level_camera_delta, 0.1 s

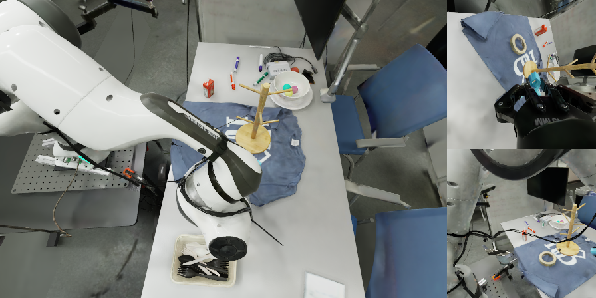R 39 652 260, 9 67 73, 45 -69 57, 33. Camera 856, 0 89 45, 100 0 0

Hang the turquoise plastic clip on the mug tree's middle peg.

R529480516511524522498
